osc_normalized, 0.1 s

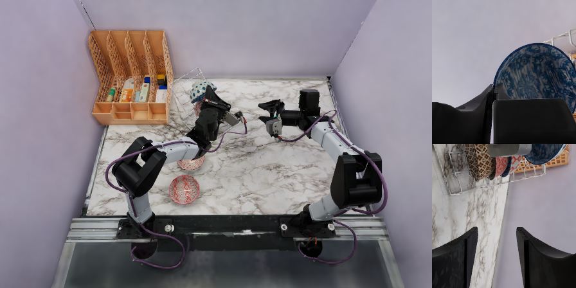R 394 -139 209, 29 90 -32, 44 16 88, 49. L 451 57 275, 98 -20 6, 11 25 -96, 5. Camera -168 42 961, 49 -1 -87, -1 -100 0

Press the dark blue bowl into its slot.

[0.000, 0.000, 0.000, 0.000, 0.000, 0.000, -0.09, 0.010, -0.003, 0.010, -0.011, -0.040, 0.009, 1.00]
